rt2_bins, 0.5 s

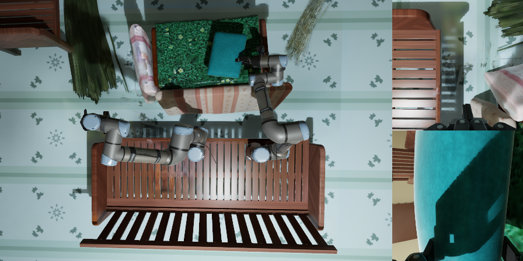R 653 -51 314, 11 88 -46, -5 -45 -89, 75. L 232 718 600, -1 15 -99, 100 0 -1, 0. Camera 219 167 1898, -2 4 -100, 0 -100 -4

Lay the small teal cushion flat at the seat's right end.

0 126 124 128 128 129 130 149 130 128 127 128 128 127 139
